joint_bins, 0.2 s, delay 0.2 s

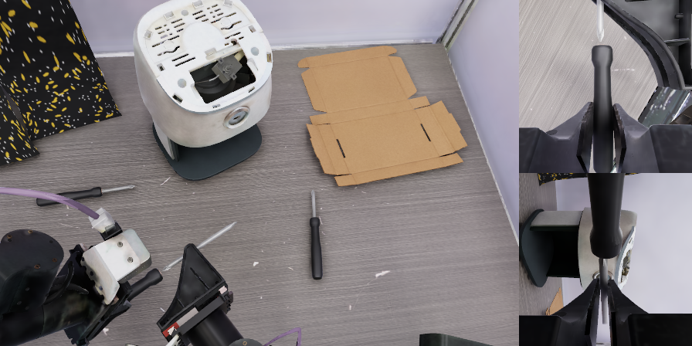R joints 76 96 34 61 39 -91, 222 51 203, 79 61 -2, 0 3 100, 6. L joints -39 48 52 -48 11 11, 165 135 212, 42 -60 -68, -82 -58 0, 19. Camera -2 2 866, 47 -7 -88, -3 -100 7

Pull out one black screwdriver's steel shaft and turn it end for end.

128 128 128 128 118 128 0 128 128 128 128 128 128 0
